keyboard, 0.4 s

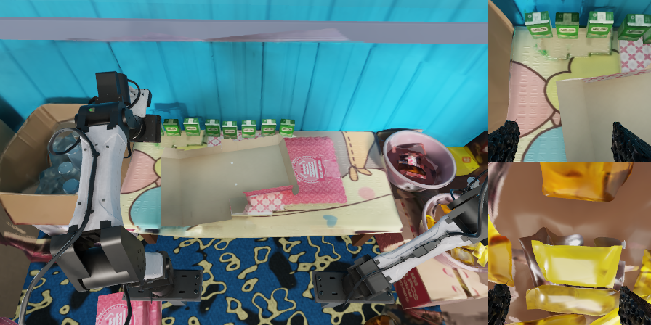R 670 795 309, -5 100 -2, 100 5 -8, 74. L -253 590 487, 0 82 57, 100 0 -1, 64. Camera 854, 1 83 55, 100 -1 0

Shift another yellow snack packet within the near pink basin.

R> f11 x1 L> x1
